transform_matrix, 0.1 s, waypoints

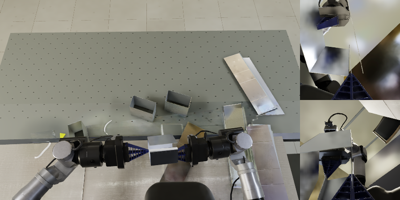R 312 -38 214, -10 100 1, -70 -6 -72, 2. L 305 51 305, 8 -100 0, 68 6 73, 0. Camera 62 36 1174, 46 0 -89, -1 -100 0
right matrix: 0.711 -0.696 -0.097 0.312 0.075 -0.062 0.995 -0.038 -0.699 -0.715 0.009 0.214; gripper: 0.002
left matrix: 0.726 0.682 0.085 0.305 0.061 0.059 -0.996 0.051 -0.684 0.729 0.001 0.305; gripper: 0.000

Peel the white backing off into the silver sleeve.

right matrix: 0.712 -0.694 -0.102 0.312 0.077 -0.067 0.995 -0.038 -0.698 -0.717 0.006 0.214; gripper: 0.000
left matrix: 0.727 0.681 0.086 0.306 0.062 0.060 -0.996 0.052 -0.684 0.730 0.001 0.306
